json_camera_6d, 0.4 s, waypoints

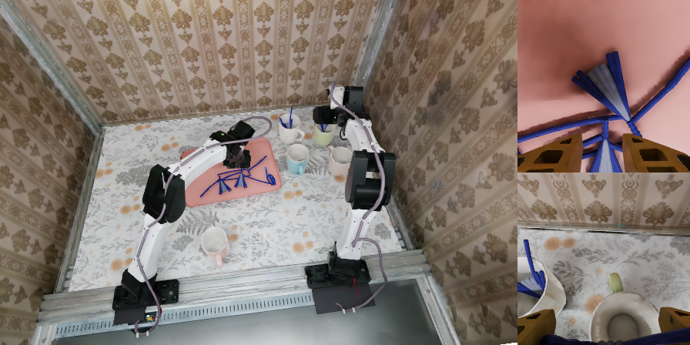R 250 -225 1059, -22 -32 92, 97 -18 17, 66. L -73 -34 1090, 8 20 98, 100 -1 -8, 24. Camera 961, -2 -54 -84
{"right": {"position": [0.250, -0.225, 1.059], "rotation": [-0.110, -0.930, -0.350, 0.968, -0.180, 0.173], "gripper": 0.066}, "left": {"position": [-0.073, -0.034, 1.090], "rotation": [0.004, -0.980, 0.200, 0.997, -0.012, -0.081], "gripper": 0.024}}

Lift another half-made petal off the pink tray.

{"right": {"position": [0.262, -0.225, 1.080], "rotation": [-0.109, -0.922, -0.371, 0.975, -0.171, 0.139], "gripper": 0.062}, "left": {"position": [-0.069, -0.021, 1.103], "rotation": [0.018, -0.974, 0.224, 0.999, 0.007, -0.053], "gripper": 0.024}}
